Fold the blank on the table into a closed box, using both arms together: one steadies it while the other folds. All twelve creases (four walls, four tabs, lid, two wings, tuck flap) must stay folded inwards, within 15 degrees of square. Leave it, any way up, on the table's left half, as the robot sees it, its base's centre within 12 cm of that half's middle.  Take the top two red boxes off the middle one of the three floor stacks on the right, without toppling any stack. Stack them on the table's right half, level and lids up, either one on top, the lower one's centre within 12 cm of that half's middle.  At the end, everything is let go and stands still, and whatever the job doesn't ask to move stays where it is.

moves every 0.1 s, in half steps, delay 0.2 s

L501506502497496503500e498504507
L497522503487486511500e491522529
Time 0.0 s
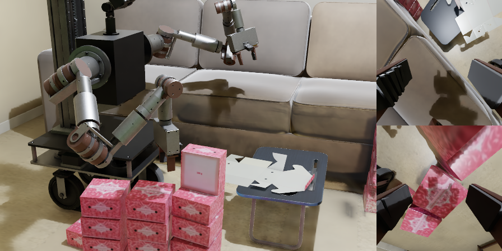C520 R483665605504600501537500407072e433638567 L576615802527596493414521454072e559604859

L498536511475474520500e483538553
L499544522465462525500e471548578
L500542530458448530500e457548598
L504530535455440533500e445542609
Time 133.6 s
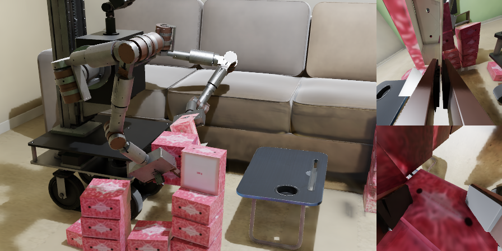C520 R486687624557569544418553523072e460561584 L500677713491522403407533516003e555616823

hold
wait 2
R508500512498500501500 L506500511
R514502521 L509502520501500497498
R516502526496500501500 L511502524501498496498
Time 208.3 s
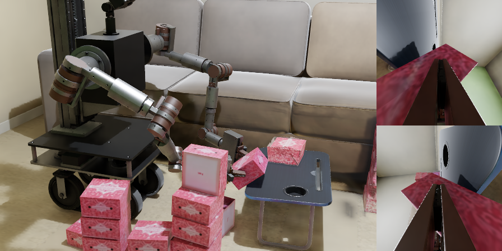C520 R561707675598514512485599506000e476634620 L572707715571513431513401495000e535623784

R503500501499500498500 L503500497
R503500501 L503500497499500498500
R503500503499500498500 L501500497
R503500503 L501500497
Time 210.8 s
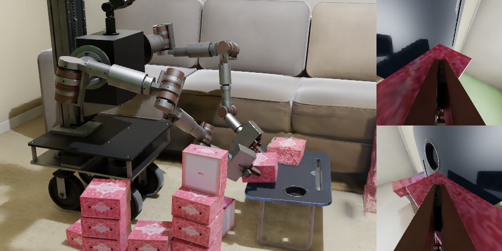C520 R576705672583552519445582517000e482610616 L587704712559551438554417483000e545596792

R514504497 L515504495501500502500
R515504499501500504500 L515506495499500504500
R515506499 L513504495
R515504499 L514504497501500502500
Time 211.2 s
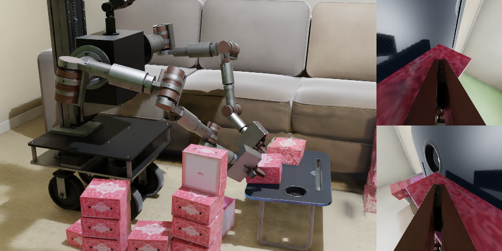C520 R580706671582554519443580518000e483609618 L591705711558553438556419482000e546597793

R513504500503500501500 L511506496
R511504500 L509502497501500502500
R507504502 L506502498
R506504500501500502500 L507502495
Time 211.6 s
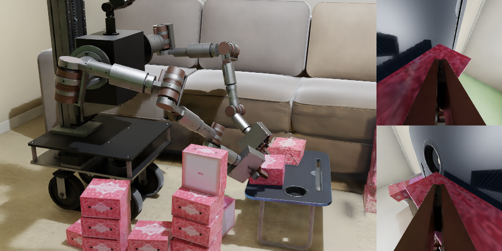C520 R583707670582554520442580519000e483610620 L594705711557554438557420482000e547598794

R508502499 L508504497499500503500
R507502502 L506502498
R507502502501500502500 L506502498
R506502500 L506502498501500502500
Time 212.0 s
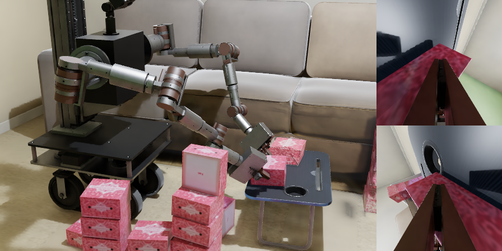C520 R585707670581555520442579519000e484610622 L595706710557554438557420482000e547599795

R504500501 L506502498
R504502501 L505502496
R504502501 L503502497
R503502501 L502502499
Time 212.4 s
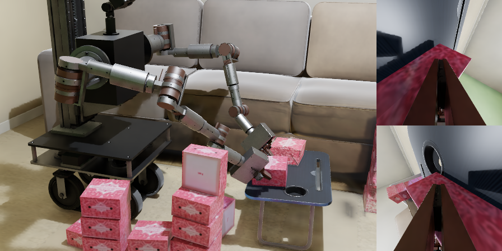C520 R586708669581556520441579519000e484610623 L597706710556555438558421482000e547600795

R503502503501500502500 L501502497
R503502503e505494513 L503500497501500502500
R504500501 L504500499
R504500501 L504500499
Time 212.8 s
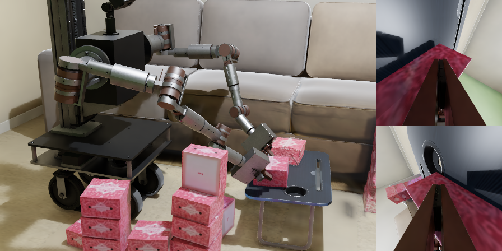C520 R587709669580556520441578519000e484610624 L597707710556556439559421482000e547600796

R503502501 L503502497
R503502503501500502500 L503502497
R503502503 L502502499
R504500501 L502502499501500502500
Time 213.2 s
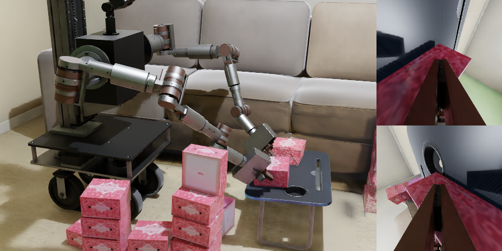C520 R588709669580557520440578519000e485610626 L598707710556556439559421481000e547601796

L501500497
hold
hold
hold
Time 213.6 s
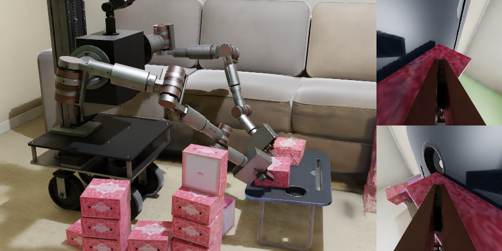C520 R589709669580557520440578519000e485610627 L599707710555556439559422481000e547601796

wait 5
R499504503 L500502500
R499506503 L500504500
R500500500 L500500500
R500500500 L500500500
R500502500 L501500502
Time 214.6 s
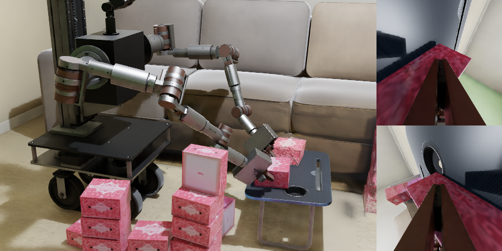C520 R589709669580557520440578519000e485610627 L599708710555557439559422481000e547601796

R499500498 L499500504
R499500496 L499500504
hold
hold
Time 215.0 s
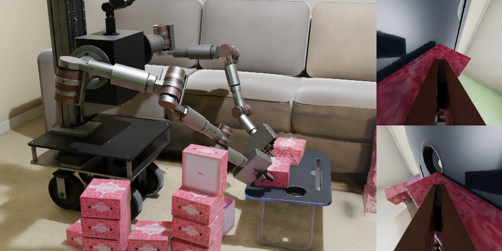C520 R588709669580557520440578519000e485610626 L599708710555557438559422481000e548601796

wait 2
R501502502 L499502498
R499504503 L501504496
R499502503 L501504497
R501502502 L499504498
R500504500 L497504499
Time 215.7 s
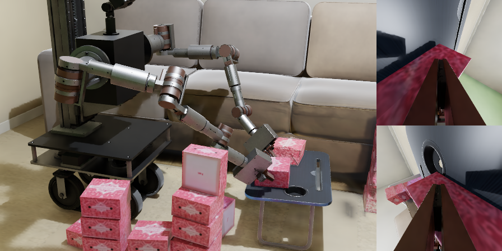C520 R589709669580557520440578519000e485610626 L599708710555556439559422481000e548602796

R500506500 L497504499
R501506502 L499506498
R501504502 L499506498
R500502500
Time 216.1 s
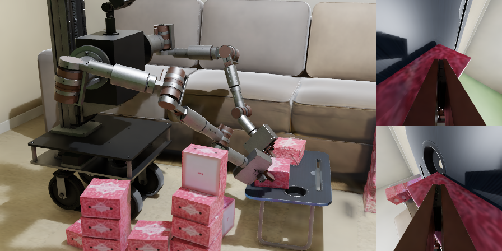C520 R589709669580556520440578519000e485611626 L599709710555556439559422482000e547602796

R498504501 L497504499
R499506503 L498504501
R501506502 L499504498
R501506502 L499506498
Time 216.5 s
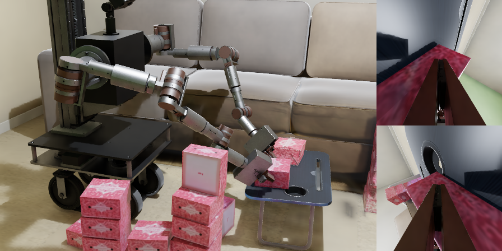C520 R589710669580556520440578520000e484612627 L600709710556556438559421482000e547603796

R498506501 L497506499
R498504501 L497504499
Re503496508
hold
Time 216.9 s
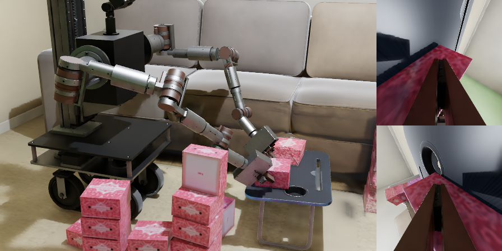C520 R589711669580556520440578520000e484613627 L600710710556556438559421482000e547604796

hold
hold
hold
hold
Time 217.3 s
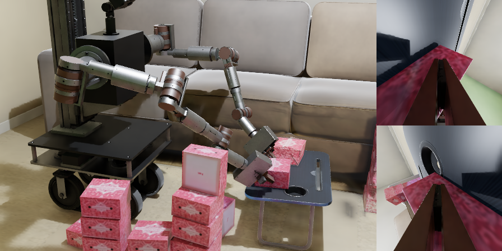C520 R589711669580556520440578519000e484612627 L600710710556556438559421482000e547604796

R499500496 L499500504
R497498491 L501500510
R497498486 L505500513
R496498484 L505500513
R487496494497502499514 L491496512
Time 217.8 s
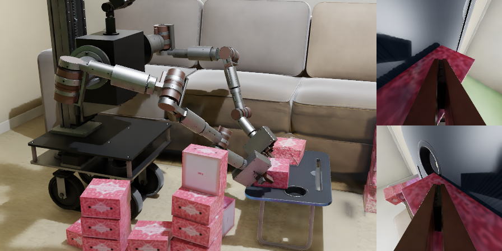C520 R588712668580557521440578519000e484612626 L599711711555557438559422481000e548604797

R480492503496502495509 L480492509501502502500
R479490506497500492500 L476492511
R475494507497500492500 L476490511500504500500
R476494504495502493500 L476492511
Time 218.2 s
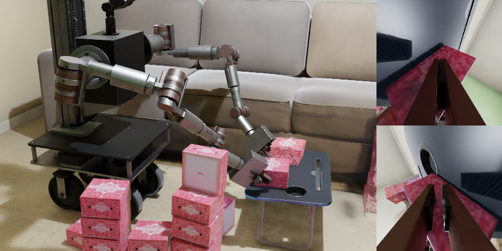C520 R584710668582554519443580517009e484612623 L595710713553557438560423480000e549602799

R475492507497502492500 L478492510
R477492508498500494500 L479494507501502502500
R480496505496500495510 L479494507
R479500506497502492510 L478494510500502500500e498482494
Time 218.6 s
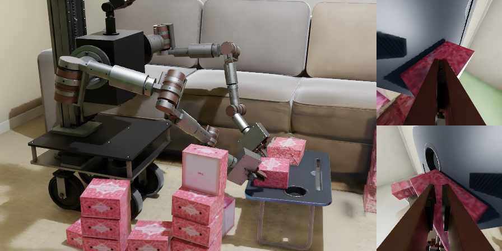C520 R579708670585550517447583516009e483612619 L590709715552558437560423479000e549598800

R477500506497502492500 L476496509501504502500
R475502507495500493500 L476498511
R477500506497500492500 L476496511500502500500
R475502507497500492500 L474498509502504499500
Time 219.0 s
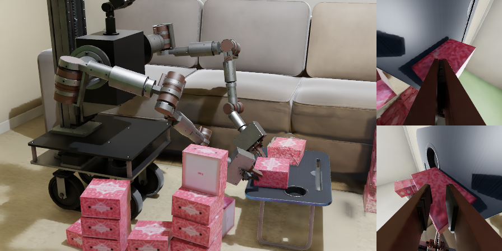C520 R575707671588546514453587513018e482614618 L584707717550558436561424478000e550595800

R480502505496500495500 L479498507
R483506506498500494514 L481500507501502502500
R483510506497500492514 L477504508501504502500
R479514506497502492500 L475504507
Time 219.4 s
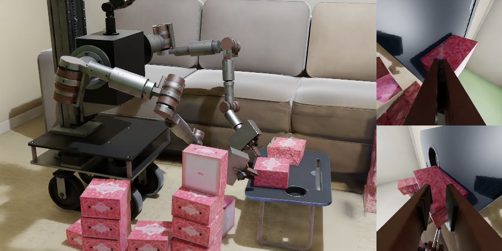C520 R571707671591541512458590512029e482617618 L579707719548559435561424476000e550594800

R479512507497500492500 L473504508501504502500
R479514507497500492500 L474506509
R480512505497500492500 L476504509501504502500e494494489
R481512507498500494500 L477504508e494494489
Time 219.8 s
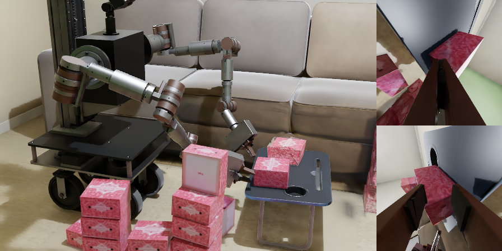C520 R567709672593536510463593509033e481621619 L574708721546559434561425475000e550593800

R485512505498500494511 L479506506502504499500
R483514506498500494511 L474510505
R483512506498500494500 L474510505501504502500
R485512505498500494500 L474510505
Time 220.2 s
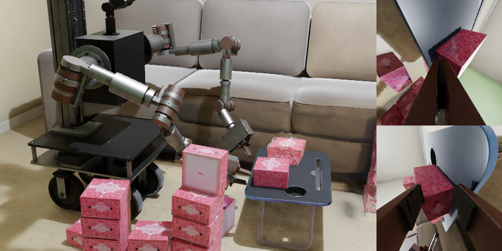C520 R563712673594532509468594507043e479626621 L569708723544560433560425473000e550593799

R485514505497500492500 L477508506501504502500
R484514508497500492500 L474510505
R487512507 L480508505500504500500
R493510505499498496500 L481512500
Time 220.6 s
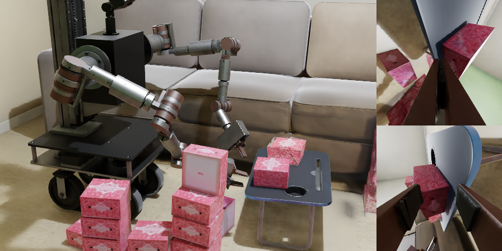C520 R560714674596527507473596505043e478631623 L564710723541560432560426471000e549593799

R498510501 L480516499501502502500e492508484
R497512503499500496500 L478518497503504501500e491508482
R497512503 L479516495503506501500
R497514503499500496500 L477518495
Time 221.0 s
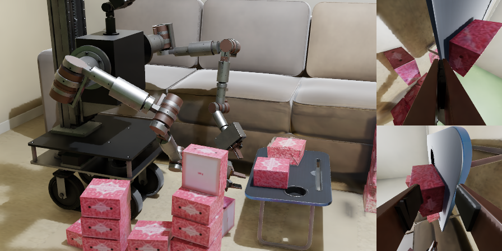C520 R559716674597525507475597503043e477634625 L560713724539561431560426469000e548596797

R498510501 L480516497500502500500
R497510503501498497500 L482514498501504502500
R499504504 L489508500
R499506503499500498500 L491508499
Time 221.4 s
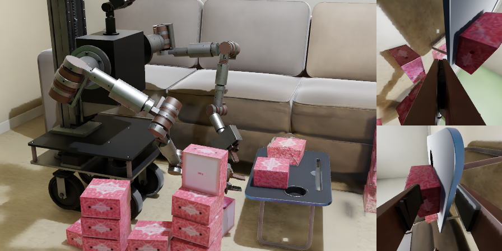C520 R559718674597522506477597502043e476637627 L556716723537562431560427466000e547598796

R499506503 L489512498
R499506504501498497500 L486512497500502500500
R499504504 L487510498
R499506503499500498500 L489510498501502502500
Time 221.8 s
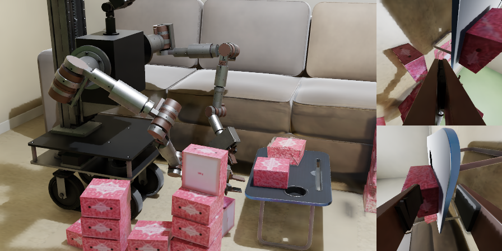C520 R559720674598521506479598502043e475639628 L553718723536562430560427466000e547600795

R499504503 L490508497
R499504504 L493506498500502500500
R501504504501498497500 L493506498
R499502504 L493506498e493502487
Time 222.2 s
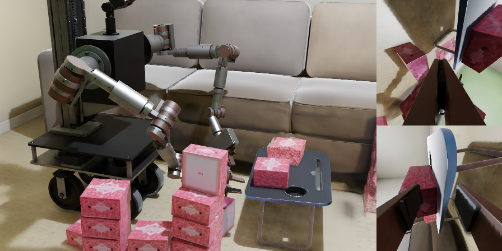C520 R559721674598521505479598501043e474641628 L551720723535563430560428465000e546601794

R499502503 L493506498500502500500e493500487
R499502504 L493506498
R499502504e493510498 L496506499
R499502503499498498500e492510496 L497504499
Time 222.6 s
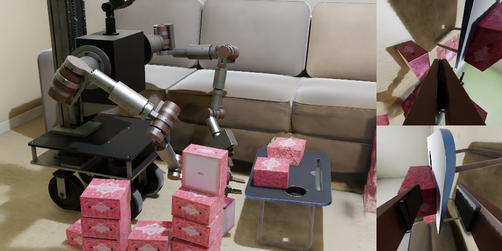C520 R559721674598520505480598501043e474642629 L550720722534562429560428465000e546602793

L496504499
L496504499502502499500
R501500504 L496504499
R501502504 L497502499
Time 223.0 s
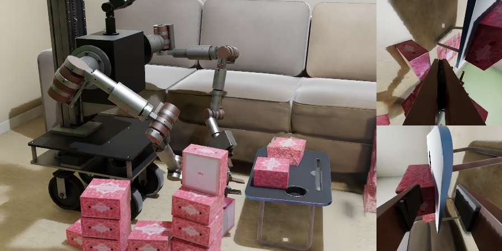C520 R559722674598519506480598500043e473643628 L549721722533563429559428464000e545603792

R499502503501500497500 L497504499
L496504499
R501502502 L495504498
R501502502 L497504499501502502500
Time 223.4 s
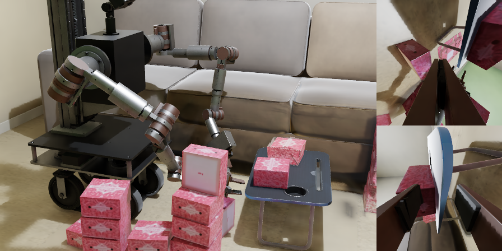C520 R559722674598518506482598500043e473643629 L548722721533563429559428464000e545603792

L496504499
R500502500 L495502498
hold
hold
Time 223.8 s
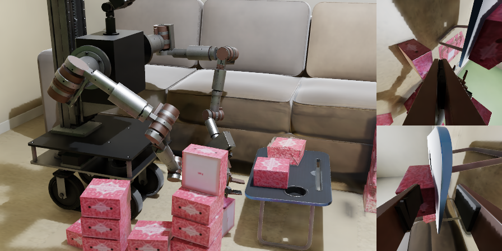C520 R559722674598518506482598501043e472644629 L547723721532563429559429463000e545603791

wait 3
R507504502499500498500
R513508502
R514510503
R512508504
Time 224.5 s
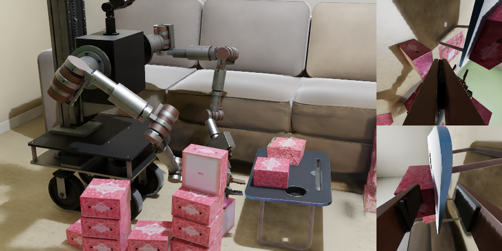C520 R560723674598517506483598500043e472645630 L547723721532563430559429463000e545603791

R510506505499500498500
R509504501
R507504502500500500494
R509502501500500500494
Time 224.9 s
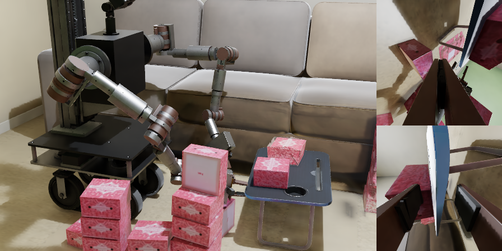C520 R563725675598517506483599499043e471647633 L547723721532563430559429463000e545603791

R509502501
R509502501e492508496
R507502502e492510494
R504502501
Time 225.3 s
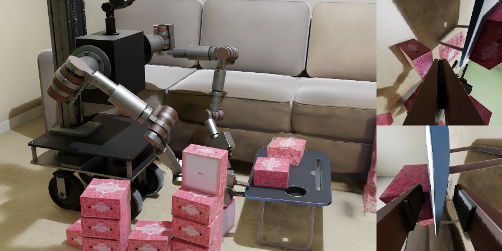C520 R565725676598516507484599500039e471647634 L547723721532563430559429463000e545603791

R506500500
hold
R503500501
R504502501
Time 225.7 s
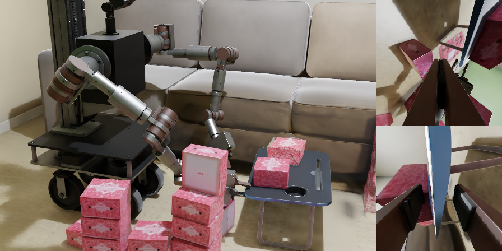C520 R566725675598517506483599500039e470649634 L547723721532563430559429463000e545603791

R504500501
R504500501
R504500501
R504500501
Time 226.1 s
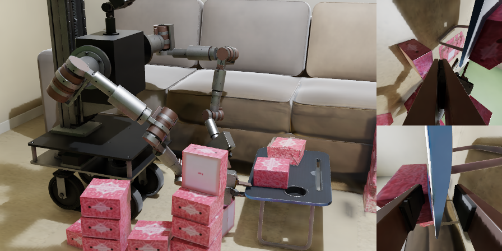C520 R567726675598517506483599499038e470649635 L547723721532563430559429463000e545603791

R504500501e494508494
R504502501e494508494
R504502499
R504500499
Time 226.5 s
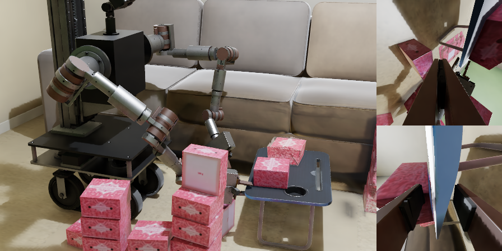C520 R568726676598517506483599500038e469650635 L547723721532563430559429463000e545603791

R504500501
hold
hold
hold
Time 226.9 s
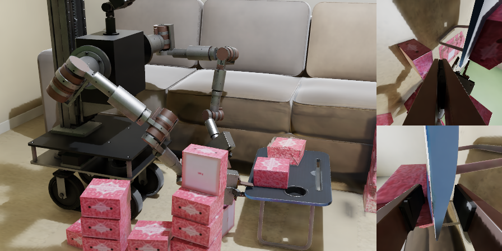C520 R569726675598517506483599499038e469650635 L547723721532563430559429463000e545603791

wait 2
R500500500500498500495
R502500499500500500495
R501500497500500500495
R500500500500498500495
R500500500498500501495
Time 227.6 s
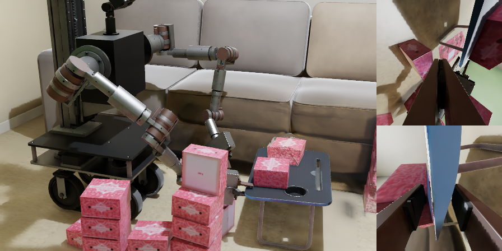C520 R569726675598516506484599500032e469650635 L547723721532563430559429463000e545603791

R500500500500500500495
R500500500500500500495
R500502500500500500495
R501500502500500500495
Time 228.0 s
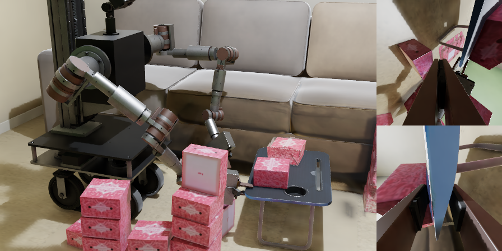C520 R569726676598517506483599499025e469650635 L547723721532563430559429463000e545603791

R500500500500500500495
R500500500500500500495
R500500500500500500495
R500500500500500500495
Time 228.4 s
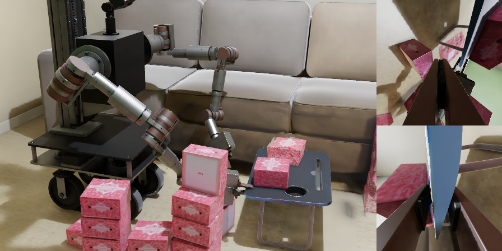C520 R569726675598516506484599499021e469650635 L547723721532563430559429463000e545603791

R500500500500500500508
hold
hold
hold
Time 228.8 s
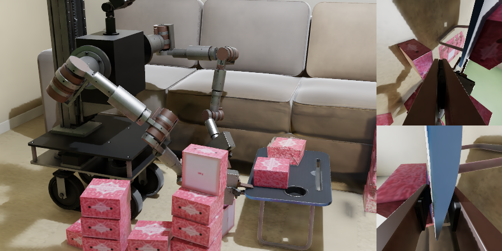C520 R569726675598516506484599499021e469650635 L547723721532563430559429463000e545603791

R492500503500502500500
R487500507
R490500508498502501500
R490500508
R490500508499502498500
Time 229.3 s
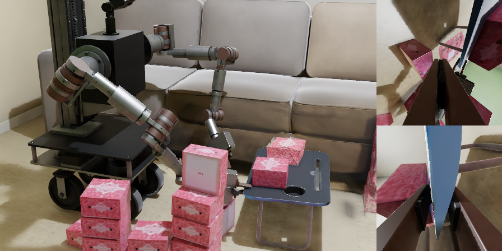C520 R567726676598517505483599499021e468650635 L547723721532563430559429463000e545603791

R489500506
R491502505500502500500
R493500505
R493500505
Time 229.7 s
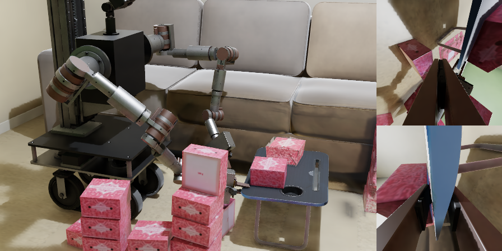C520 R565726677599516503484599500021e468651636 L547723721532563430559429463000e545603791

R493500505500502500500e492510494
R493500505e492510494
R494504502
R497500503
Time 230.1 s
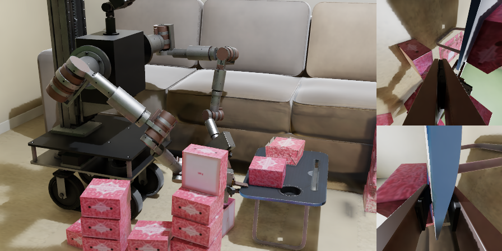C520 R564726679599516502484599500021e467652636 L547723721532563430559429463000e545603791

R497500503
R496500501498502501500
R494500502
R495500504
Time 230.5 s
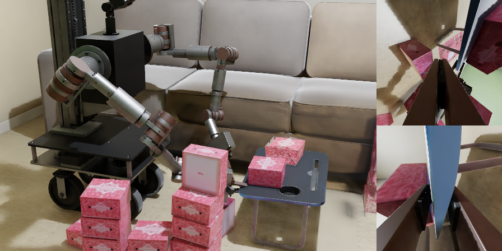C520 R563726679599516502484599500021e467652636 L547723721532563430559429463000e545603791

R497500503
R497500503
R497500503e492510494
R497500503500502500500e490512495
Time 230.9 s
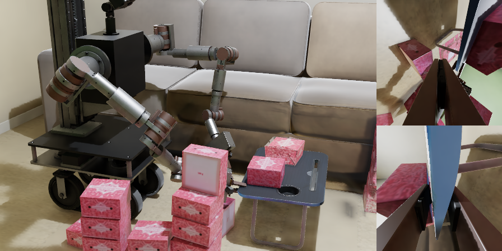C520 R562726679599516501484599500021e466653636 L547723721532563430559429463000e545603791

R496502499
R494502502
R496500501
hold
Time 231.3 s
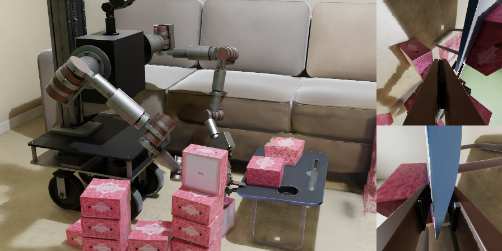C520 R561726680599516500484599500021e465654635 L547723721532563430559429463000e545603791

hold
hold
hold
R500500500500500500516
R500500500500500500516
